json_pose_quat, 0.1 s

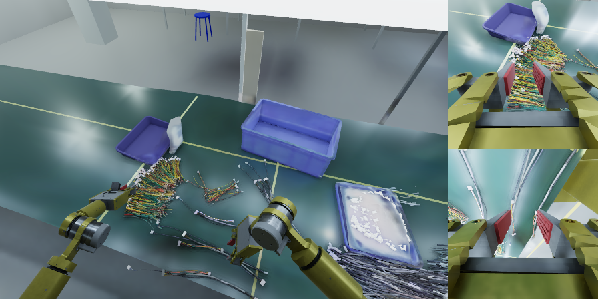R 316 -19 144, 5 33 -94, -100 6 -3, 42. L 574 411 150, 76 -1 -65, -1 -100 0, 30. Base. Camera 61 -1 928, 69 0 -73, 0 -100 -1
{"right": {"position": [0.316, -0.019, 0.144], "rotation": [0.133, -0.678, 0.715, 0.107], "gripper": 0.042}, "left": {"position": [0.574, 0.411, 0.150], "rotation": [0.001, 0.907, -0.007, 0.420], "gripper": 0.030}, "base": [0.000, 0.000, 0.000]}

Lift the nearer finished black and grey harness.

{"right": {"position": [0.301, -0.018, 0.143], "rotation": [0.117, -0.681, 0.715, 0.108], "gripper": 0.044}, "left": {"rotation": [0.001, 0.908, -0.007, 0.420], "gripper": 0.032}, "base": [0.000, 0.000, -0.001]}
